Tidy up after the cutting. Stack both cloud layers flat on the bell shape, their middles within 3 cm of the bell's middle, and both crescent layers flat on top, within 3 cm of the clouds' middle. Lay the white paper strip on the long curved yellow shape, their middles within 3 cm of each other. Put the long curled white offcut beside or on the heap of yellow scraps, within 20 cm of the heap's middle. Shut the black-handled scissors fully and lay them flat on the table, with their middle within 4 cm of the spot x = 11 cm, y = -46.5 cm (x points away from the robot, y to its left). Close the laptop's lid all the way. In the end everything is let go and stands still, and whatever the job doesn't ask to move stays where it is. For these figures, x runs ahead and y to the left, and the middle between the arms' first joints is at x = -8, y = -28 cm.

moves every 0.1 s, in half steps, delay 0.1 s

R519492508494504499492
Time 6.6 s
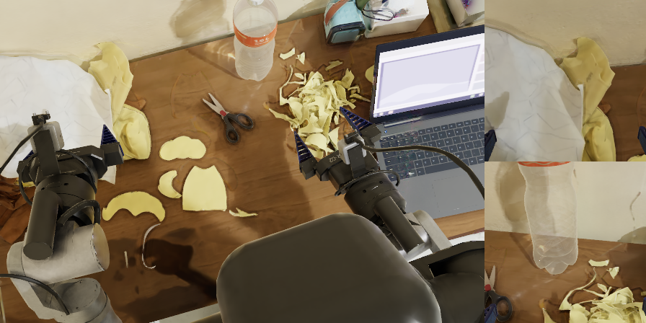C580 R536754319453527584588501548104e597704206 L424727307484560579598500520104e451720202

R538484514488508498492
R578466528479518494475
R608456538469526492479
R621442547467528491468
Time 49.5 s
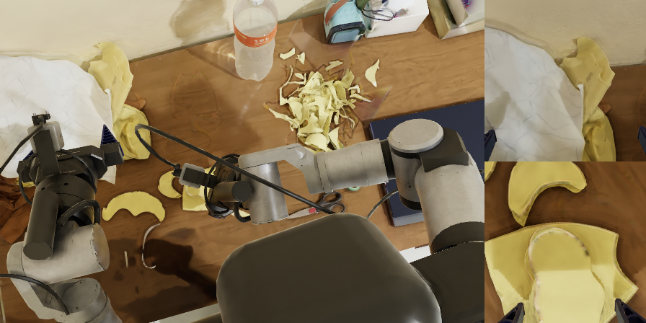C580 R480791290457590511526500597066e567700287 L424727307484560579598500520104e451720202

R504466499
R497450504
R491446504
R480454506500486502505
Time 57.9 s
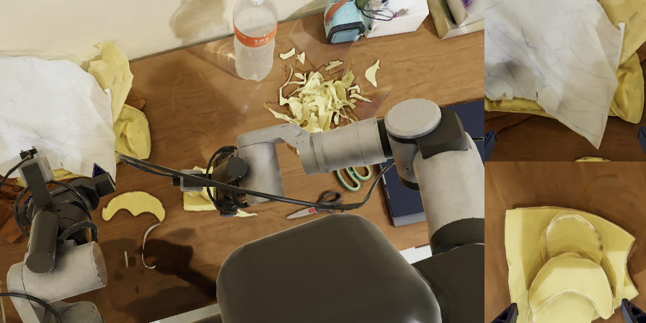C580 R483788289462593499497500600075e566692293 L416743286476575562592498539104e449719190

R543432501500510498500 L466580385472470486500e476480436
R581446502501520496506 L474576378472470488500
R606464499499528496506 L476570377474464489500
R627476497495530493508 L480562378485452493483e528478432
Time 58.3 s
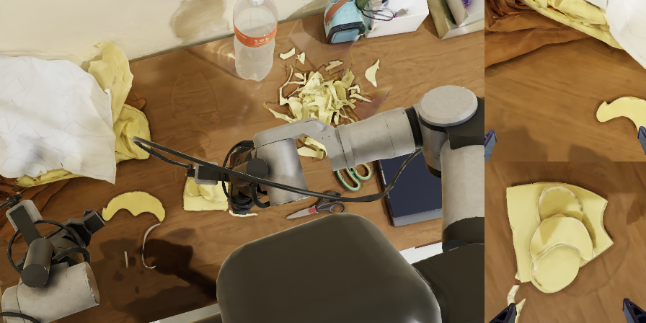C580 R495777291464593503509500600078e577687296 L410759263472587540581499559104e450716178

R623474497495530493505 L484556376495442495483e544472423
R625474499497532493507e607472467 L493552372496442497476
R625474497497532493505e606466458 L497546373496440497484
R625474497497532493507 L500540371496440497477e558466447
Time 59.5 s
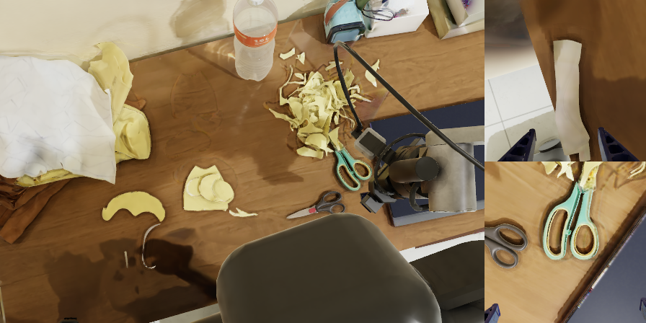C580 R568762292483597515568500573101e625650274 L407778207458591501502500600047e470702154

R533494499498508498500 Le458480475
R515498497
R509500498
R503502496
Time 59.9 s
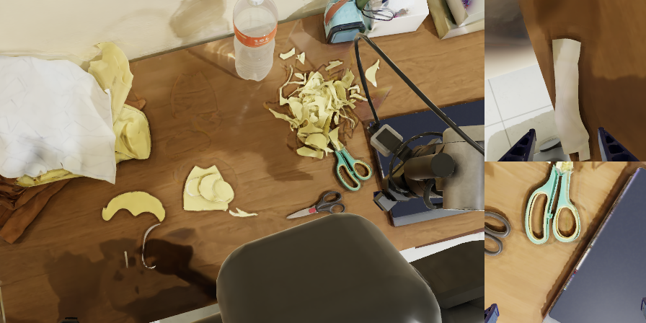C580 R573761292485598516572500570102e626644272 L407779208458591501503501600047e466701152

R502500498
R502500498
hold
hold
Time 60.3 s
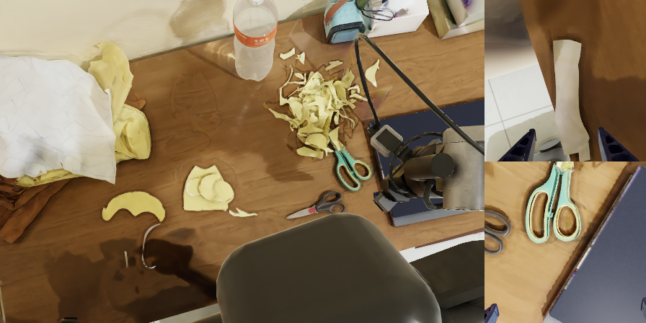C580 R574761292485598515572500569102e626644272 L407778208458591501502500600047e465700152

hold
hold
hold
L490510500502498502500
L480518500501496504500
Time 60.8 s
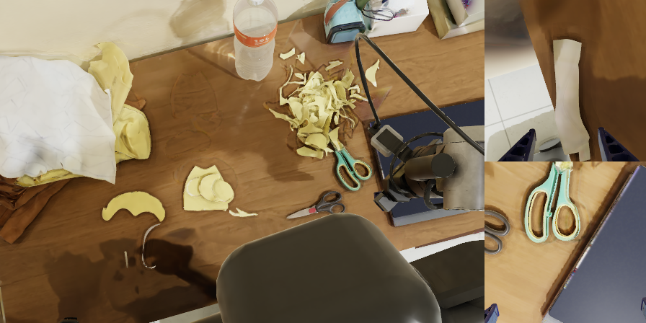C580 R574761292486598515572500569102e626644272 L407779207458591501502500600047e464700152

L463532501500492508492e463508509
L450542504500490510492e454514515
L463546503499496506494
L479544504499498504500
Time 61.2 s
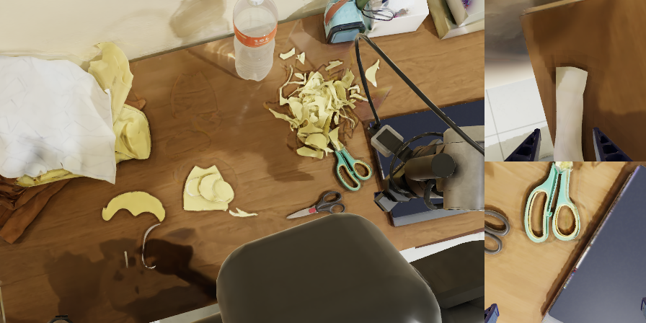C580 R574761292486598515572500569102e626644272 L399785208453588499497500600039e459702153

L490532500
L500522502e479500502
L500510502e478496498
L498504502
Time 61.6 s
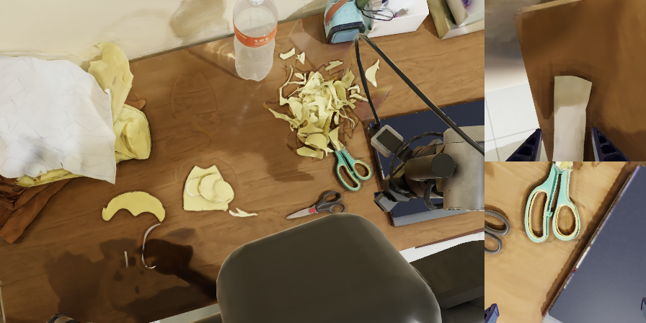C580 R574761292486598515572500569102e626644272 L398791207452588498496500600038e457703155

hold
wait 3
L499504504
L499508506
L501508504
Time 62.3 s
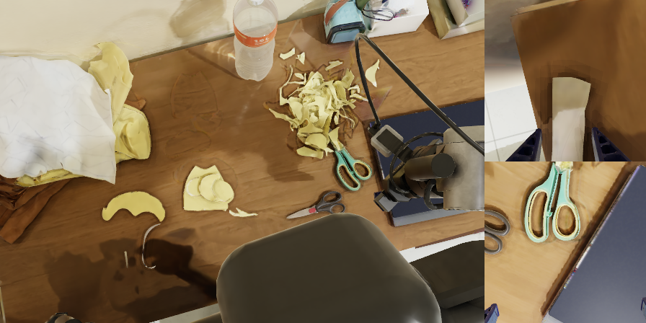C580 R574761292486598515572500569102e626644272 L397792208452587498496500600038e456703155

L502506502
L502506500e484496499
L502506502e482496498
L500506502
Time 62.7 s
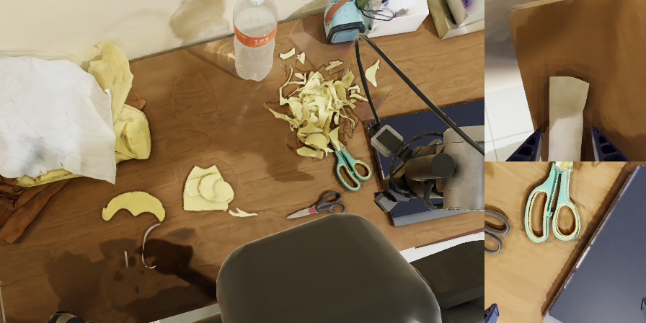C580 R574761292486598515572500569102e626644272 L397793208452587498496500600038e454703156

L500506502
L500504500
L502504500
L500500500
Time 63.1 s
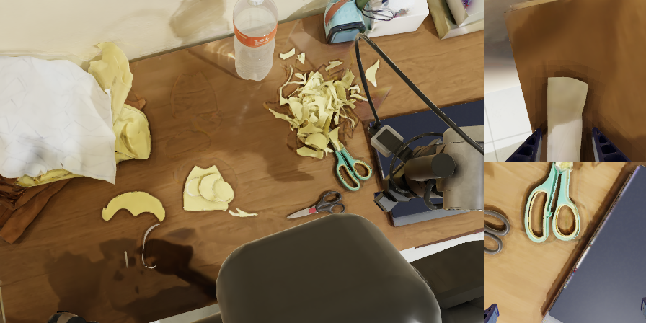C580 R574761292486598515572500569102e626644272 L397794208451587498496500600038e453703156

hold
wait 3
L500502500
L500502500500500500463
L500502500500500500463
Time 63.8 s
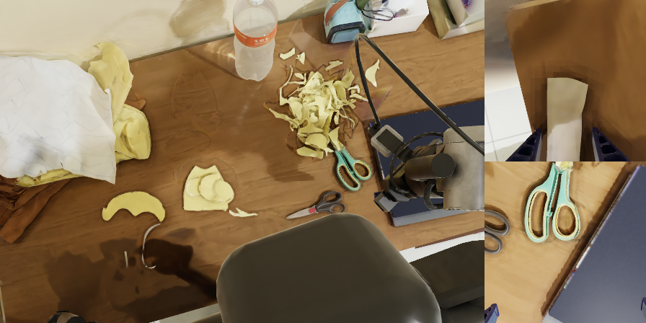C580 R574761292486598515572500569102e626644272 L397794208451587498496500600034e453703156

L502502502500500500472
L502502502500500500472
L502502500500500500472
L502482500
L502462500
L508446522
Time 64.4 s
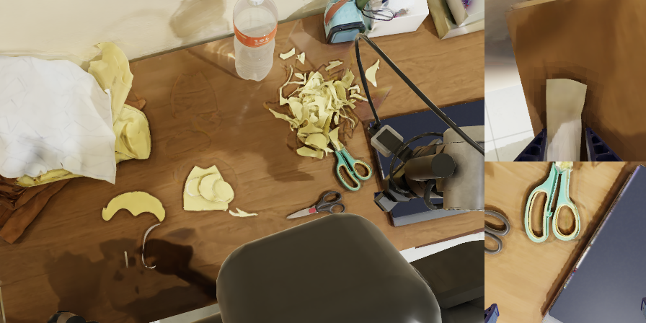C580 R574761292486598515572500569102e626644272 L398792208452588498496501600029e453703156

L517444544
L514466540
L505488517
hold
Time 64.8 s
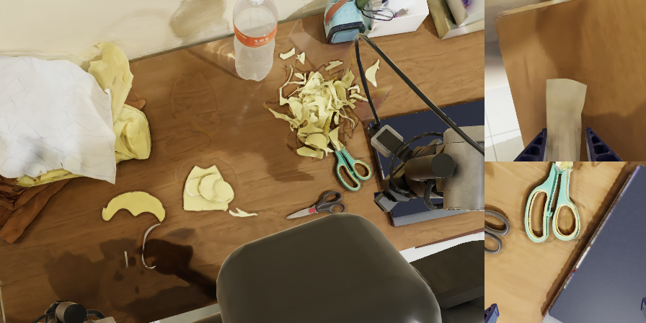C580 R574761292486598515572500569102e626644272 L400784214452587498496500600029e453704157

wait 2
L508498520500502500490
L519496539500504500490
L538494583502508500490
L552492613502512500490
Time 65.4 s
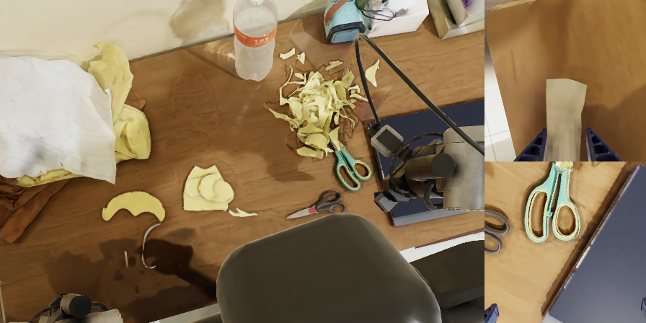C580 R574761292486598515572500569102e626644272 L403783221451587498498501600029e453708163

L563494633502514498490
L561496631500512500490e484544601
L563498633502512500490e482536607
L561500631502514500490
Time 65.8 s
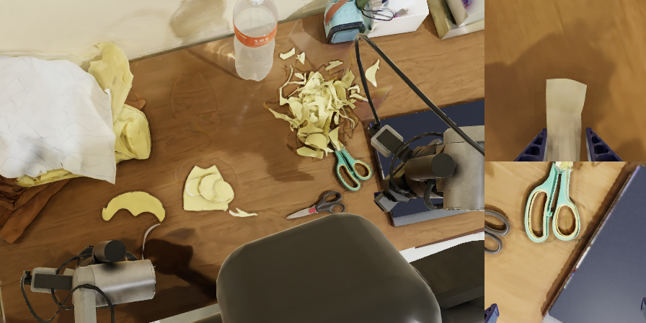C580 R574761292486598515572500569102e626644272 L415782244451587502506501600029e452716179

L562506627500514498490
L558508626500512500490
L547512608500510500490
L541516588500510500490e487494583
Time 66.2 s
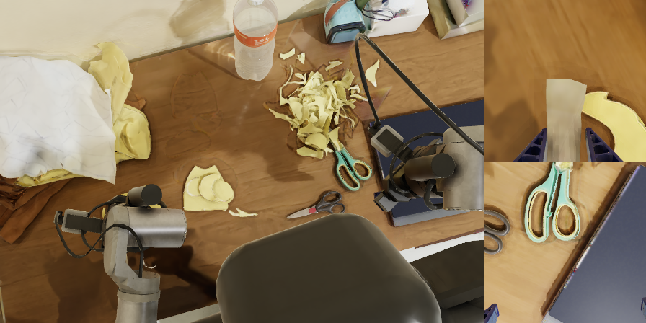C580 R574761292486598515572500569102e626644272 L427783270452588507515500599029e453720200

L525528556500506502490e476492556
L511534535
L504536511
L501530504
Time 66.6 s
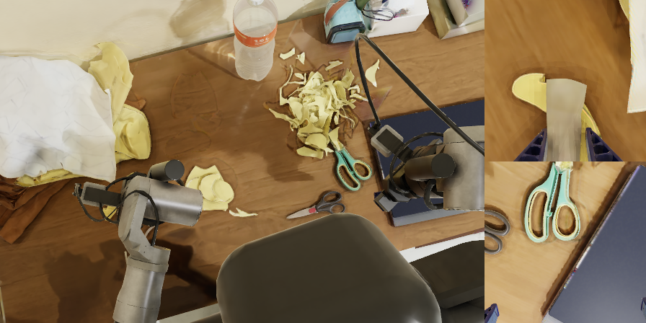C580 R574761292486598515572500569102e626644272 L432789281452587509518500598029e451719212

L498518500e478496508
L500506502e478496506
L496498501
hold
